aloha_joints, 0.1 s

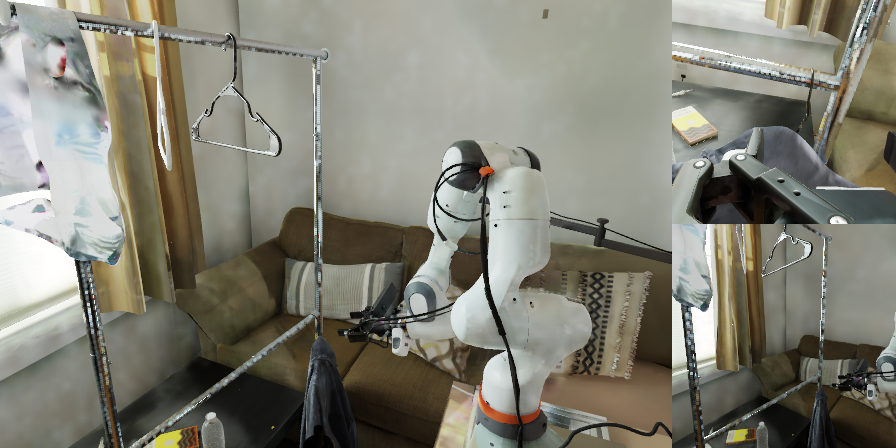R joints -70 21 26 -150 134 119 -7, 480 -238 413, 97 -3 -25, 1 -99 13, 89. Camera -7 840 1078, 41 -87 -28, -90 -43 0
[-1.219, 0.362, 0.447, -2.625, 2.344, 2.070, -0.117, 0.99]

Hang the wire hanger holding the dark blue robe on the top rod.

[-1.226, 0.374, 0.454, -2.610, 2.359, 2.080, -0.125, 0.99]
